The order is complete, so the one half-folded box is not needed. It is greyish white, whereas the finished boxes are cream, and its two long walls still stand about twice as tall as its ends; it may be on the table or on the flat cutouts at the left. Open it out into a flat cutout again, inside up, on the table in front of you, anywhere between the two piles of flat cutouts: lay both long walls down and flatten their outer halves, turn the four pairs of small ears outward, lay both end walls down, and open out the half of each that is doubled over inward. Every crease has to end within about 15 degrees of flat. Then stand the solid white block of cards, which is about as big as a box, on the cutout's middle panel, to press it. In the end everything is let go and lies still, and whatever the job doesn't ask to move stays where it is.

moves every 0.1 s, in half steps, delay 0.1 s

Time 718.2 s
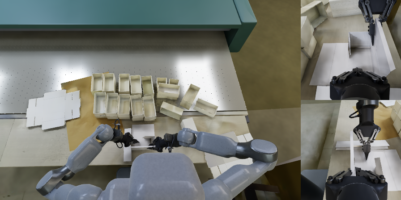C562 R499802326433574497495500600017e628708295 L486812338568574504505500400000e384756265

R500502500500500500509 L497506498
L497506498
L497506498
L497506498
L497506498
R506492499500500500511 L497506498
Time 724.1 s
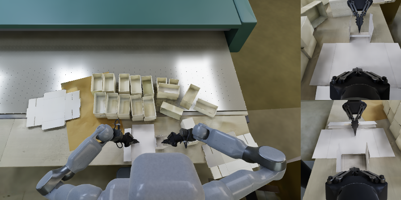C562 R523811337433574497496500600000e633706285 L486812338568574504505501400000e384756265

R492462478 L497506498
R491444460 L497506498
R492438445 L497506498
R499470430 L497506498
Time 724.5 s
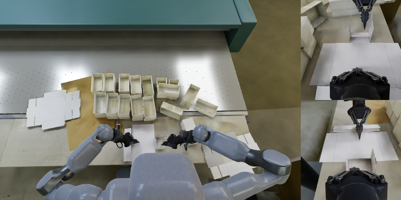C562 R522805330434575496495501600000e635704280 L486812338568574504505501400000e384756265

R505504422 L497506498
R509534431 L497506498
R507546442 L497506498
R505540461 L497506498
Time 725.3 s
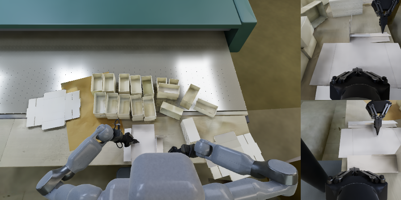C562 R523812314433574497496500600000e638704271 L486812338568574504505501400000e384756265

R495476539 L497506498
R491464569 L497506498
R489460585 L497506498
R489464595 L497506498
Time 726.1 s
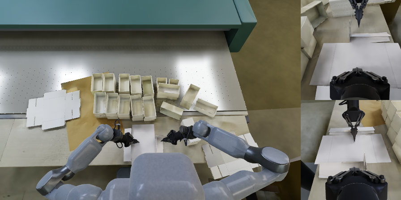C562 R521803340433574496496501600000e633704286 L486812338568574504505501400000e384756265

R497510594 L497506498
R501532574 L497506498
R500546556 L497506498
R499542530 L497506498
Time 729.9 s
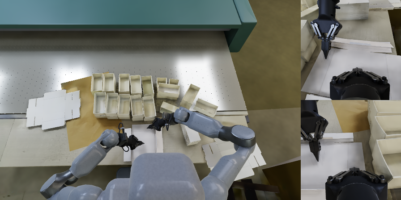C562 R498814363433574497495500600000e613714312 L497811335567573513520500402000e387759263

L578504482502484494500
L560512488497486500500
L540512498499494504500e491454587
L533506493
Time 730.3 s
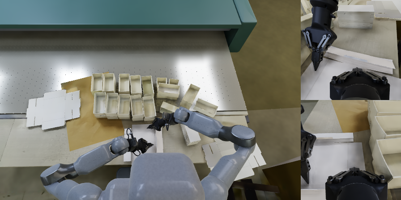C562 R498814363433574497495500600000e613714312 L511812333568570522532499405000e385754274

L530496501
L530494501
L524482501
L520472500
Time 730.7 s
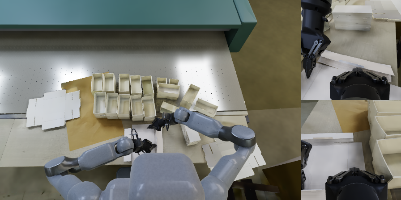C562 R498814363433574497495500600000e613714312 L517812333568570522531499405000e387751283

L532466502
L547464498
L557478499
L560494498
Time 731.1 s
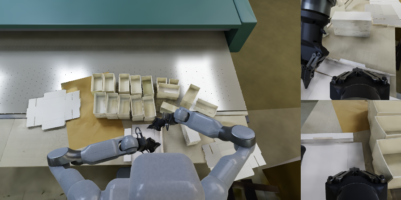C562 R498814363433574497495500600000e613714312 L524807334567570522532499405000e391746294

L554516499
L546528503
L524530501e522488530
L507524501e507472531
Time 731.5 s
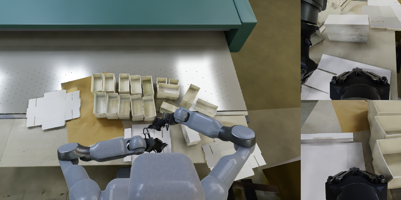C562 R498814363433574497495500600000e613714312 L535811333568570522531499405000e399748301

L495512504
L497504500
L497502500
hold
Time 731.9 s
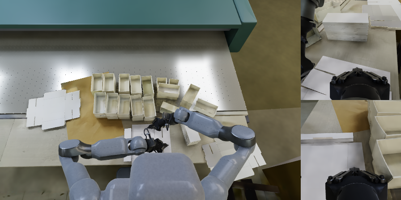C562 R498814363433574497495500600000e613714312 L535812334568570522531499405000e399745304

L497502500
L497504500
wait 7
L485486493
L473470486
L449460468502502501500
L437450454e434436481
R502494494 L425464444500504500500e424428471
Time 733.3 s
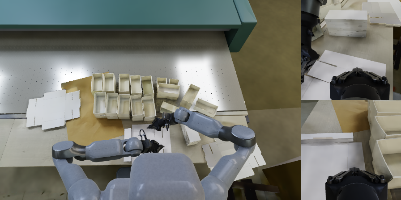C562 R498814363433574497495500600000e613713312 L526809330566572522531500405000e392740300

R503486487499500502500 L421478436
R498476473 L419486434500504500500
R491468465501500506500 L418486433
R479468456502500507500 L417490440498504499500
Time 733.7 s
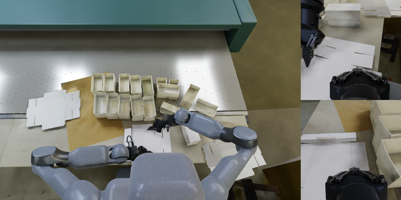C562 R499812359433574496495501600000e615713311 L507807319565573521530500405000e377728289

R473474446501500506500 L416500445
R470480441499498507500 L432510467500504500500
R469486445499498507500 L448518482
R475490458 L477512497
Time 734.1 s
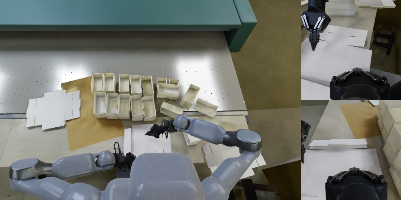C562 R494809348430572497495500600000e618713307 L490810310565574518528499404000e366718274

R480490464 L494512501
R457500474 L510506500
R430508479 L507508501
R408512479 L503506500
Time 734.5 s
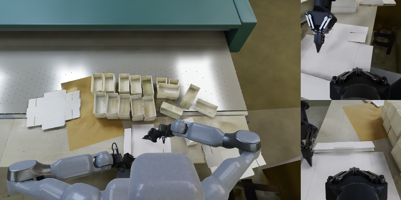C562 R488811343430572497496500600000e617715308 L488812310565574518528500404000e365717272

R404512486 L500504497
R427506493 L500504497
R448498495 L500504497
R463494499 L500504497
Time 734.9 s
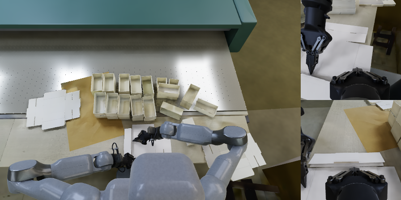C562 R473813340430571497495500600000e607721315 L489812310566573519528500404000e366718273

R466492499 L500504497
R470480499 L500504497
R476468499 L500504497
R463460502 L500504497e503494510
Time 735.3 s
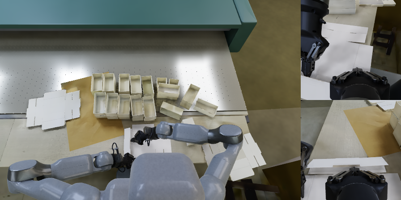C562 R468813339430572496495501600000e603722318 L489812310566573519528500404000e366718273

R448456502 L500504497e501494511
R434470500 L500504497
R430486499 L498504496
R434506497e447504529 L498504496
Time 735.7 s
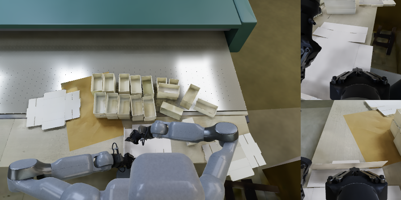C562 R460809340430572497495500600000e598722322 L489812310566573519528500404000e366717274

R441518497e446504527 L498504496
R467524497 L498504496
R486518499 L500504497
R497508500 L500504497
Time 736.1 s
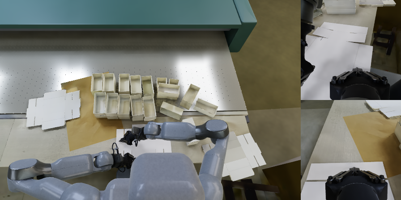C562 R451813339429571496495500600000e589724326 L489812310566573519528500404000e366717274

L498504496
L498504496
L498504496
L498504496
L500504497
L500504497
L498504496
L498504496
L498504496
L498504496
L498504496
L498504496
R514480501 L487488510
R529458502 L477472523
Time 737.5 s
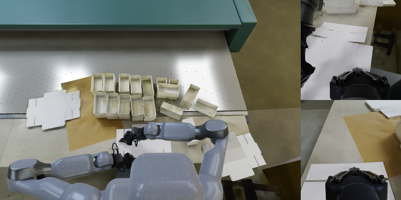C562 R451813339429571496495500600000e591724325 L488812310565573518527499404000e365716273

R556428506500508503500 L456444547503502500500
R574406512502516504500 L447422558
R595408518502530501500e601440445 L426422556504502498500
R604414520503540500500e601442432 L413432544
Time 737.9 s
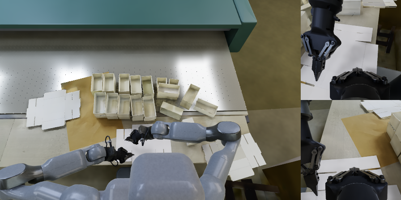C562 R464802340430571502504501600000e603718319 L477803317565574516526498403000e362708264

R613430512503540500500 L406444539506502499516
R615440511502540501500 L411452530506504499516
R622454516500542500514 L415458525503504500533
R623460518501542498509e576458397 L415458525503502500524
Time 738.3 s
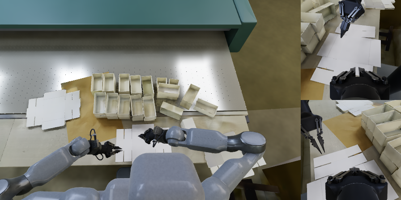C562 R487791343435573522533500594001e622710303 L458793322566574514524498403016e360701249

R625474516501542498524e565460394 L415458525506502499536
R625484516501542498517 L416460523506502499525
R627490516500544500530 L419462523504502501535
R627490513500544500521 L419462523504502501524
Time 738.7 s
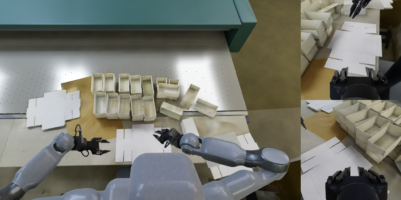C562 R513788347446574541560499580026e634704282 L440786325566574514522498403058e360699239

R628494511498542499530 L434466520503502500526
R625492512499542502521 L448474518503502500515e501486496
R627492516500544500531 L476482512503502500509e500488500
R629494514498544499521 L492492504
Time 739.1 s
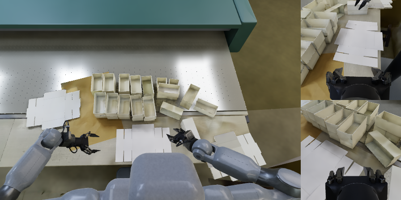C562 R540788350461575554581500559062e640701261 L428781328566574514522499402087e360697236

R624492513500542500524 L506494499
R625490516500542500514 L506494499
R607490515500534500508 L506494499
R588488518503524500500 L506494499
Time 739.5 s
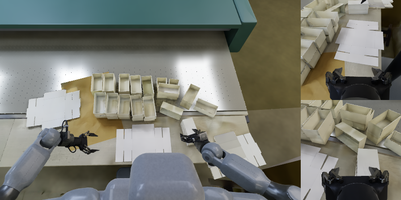C562 R565789351479577560594500533088e641699245 L427781328566574514522499402088e360697236

R547486514503512500500 L506496499
R513486510 L506498499
R497486508
R495488506
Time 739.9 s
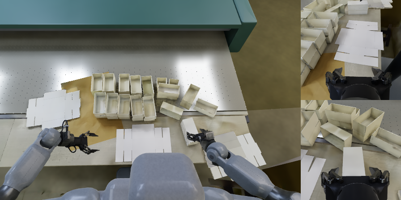C562 R574789352484577562597500525089e640698240 L427781328566574514521499402088e360697236

R495488506
R495488506
R495492504
R496494502
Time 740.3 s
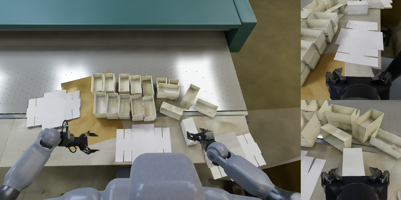C562 R574788353484577562597499525089e640698240 L427780328566574514521499402088e360697236

R496496502
R499498502
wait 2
R498526506
R497554513
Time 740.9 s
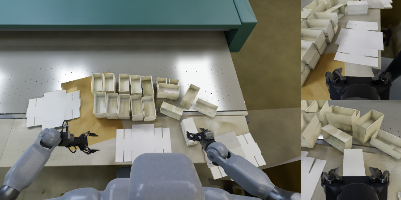C562 R573788354484576563597500525089e640698241 L428780328566574514521499402088e360697236

R497580510
R497586510
R496568505
R497548500
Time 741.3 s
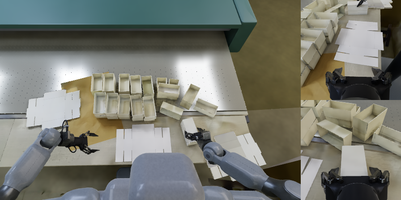C562 R572800357484575564597500525089e641699251 L427780328566574514521499402088e360697236

R500524500498500499460
R502512497498500499460
R502506497500500500460
R504506498500502500460
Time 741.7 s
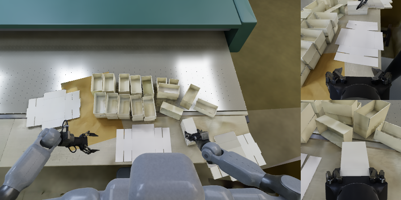C562 R572804358484576563597500525071e641700255 L428780328566574514521499402088e360697236

R504506498498502499460
R504506498498500499460
R504506498
R504486498
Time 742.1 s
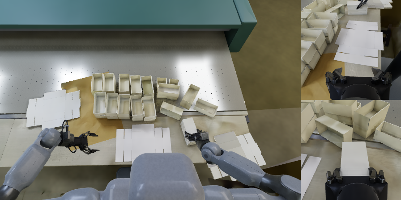C562 R572804358484576563597500525070e641700254 L428780328566574514521499402088e360697236

R504464498
R503468500
R499474512
R497484510
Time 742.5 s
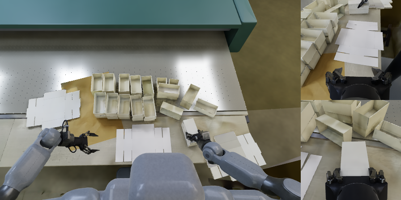C562 R573802356484577561597500525070e641699252 L428780328566574514521499402088e360697236

R497486510
R497486510
R498490509
R499494504
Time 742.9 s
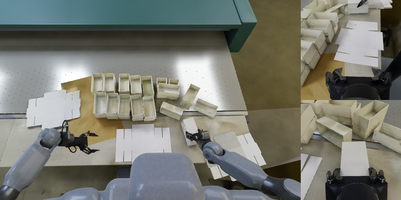C562 R573800357484577562597500525070e641699251 L428780328566574514521499402088e360697236

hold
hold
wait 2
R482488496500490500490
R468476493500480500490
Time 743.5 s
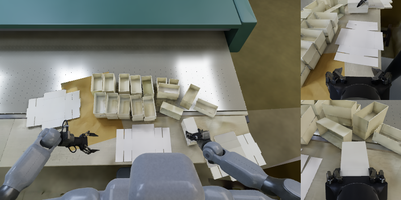C562 R572800357483576562596500526070e641699251 L428780328566574514521499402088e360697236

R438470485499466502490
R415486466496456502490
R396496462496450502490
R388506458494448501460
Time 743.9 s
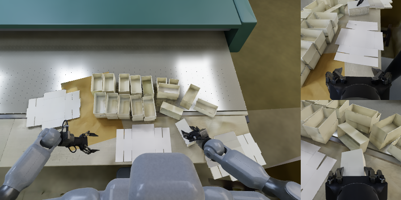C562 R559792356468575558587498550052e641699250 L428780328566574514521499402088e360697236

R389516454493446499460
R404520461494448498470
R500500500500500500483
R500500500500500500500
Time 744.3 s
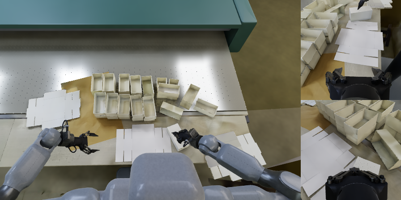C562 R539792350451575544566499575000e640701259 L428780328566574514521499402088e360697236

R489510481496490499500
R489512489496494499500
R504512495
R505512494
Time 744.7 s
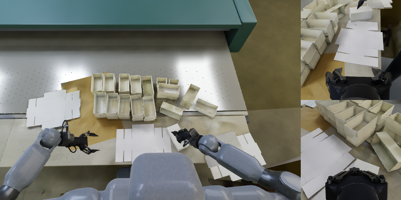C562 R538791350450575544564499577000e640701259 L428780328566574514521499402088e360697236

R505512494
R505512494
R504510495
R502508494
R501506496
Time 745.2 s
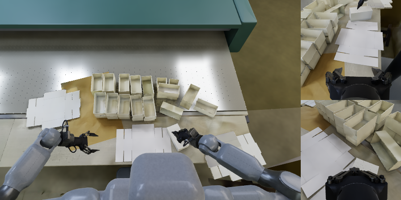C562 R539792350450575543565499576000e640701259 L428780328566574514521499402088e360697236

R500504497
hold
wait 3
R505500496500504500514
R509498495500508497509
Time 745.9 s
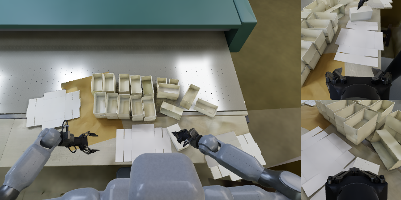C562 R539793349450575543565499576001e640701259 L428780328566574514521499402088e360697236

R511498489498512496520
R513496487500516497513
R518494484499520494528
R520496478498522493522
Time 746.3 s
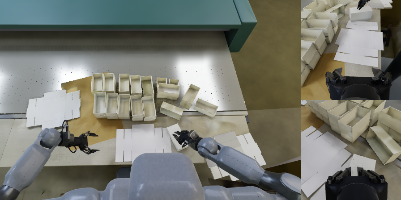C562 R543793348458577548573497568023e641700257 L428780328566574514521499402088e360697236

R520494478499522494535
R523496477498524493524
R520496478498522493531
R513496480499520494521
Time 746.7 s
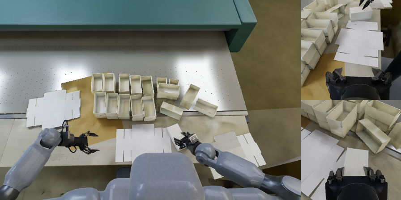C562 R549792344472580553584494554062e641700255 L428780328566574514521499402088e360697236

R511496483498516496524
R505498484498512496514
R502496494501506498508
R494498495
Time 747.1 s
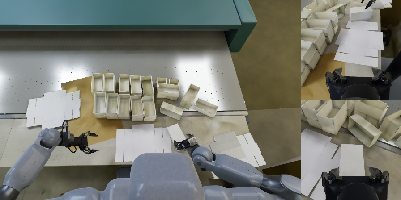C562 R552792342481581555589491544088e641700257 L428780328566574514521499402088e360697236

hold
hold
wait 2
R495516509502502501500
R492534517504506501500
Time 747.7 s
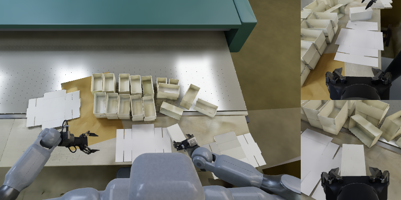C562 R551792342480581556589492544089e640701258 L428780328566574514521499402088e360697236

R492552519
R489558517
R493542515
R495526509
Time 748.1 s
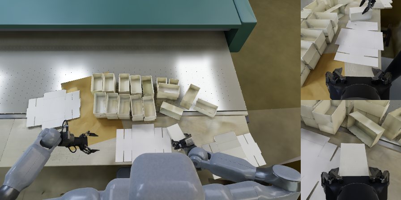C562 R550801346481580557591491542089e639703267 L428780328566574514521499402088e360697236

R498512506498498499460
R502506504498500499460
R500500503500500500460
R499500502500500500460
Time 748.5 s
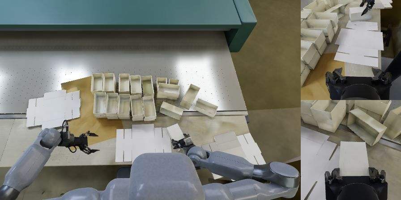C562 R550803346482580557590491542076e639704269 L428780328566574514521499402088e360697236

R499500502500500500460
R499500502500500500460
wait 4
R500496503497500508490
R505492504493500515490
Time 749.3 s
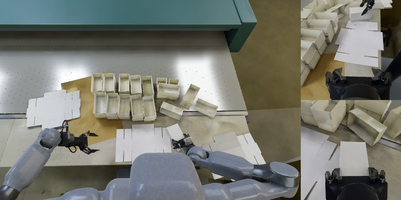C562 R550803346481581556590492542075e639704268 L428780328566574514521499402088e360697236

R511486506490500525490
R518482506487502530490
R529482512484504533490
R533482516485504536490
